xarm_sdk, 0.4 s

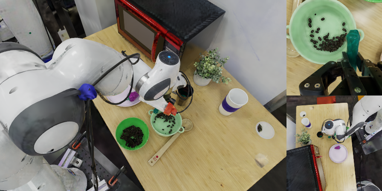R 517 -81 103, -4 -1 -100, -17 99 -1, 22. Camera 172 -264 940, 35 29 -89, 64 -77 0
arm.set_servo_cartesian([517.3, -80.6, 103.2, -179.6, -2.6, -170.4])
arm.set_gripper_position(211)

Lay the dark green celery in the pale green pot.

arm.set_servo_cartesian([489.5, -144.8, 105.8, -180.1, 0.1, -173.7])
arm.set_gripper_position(0)
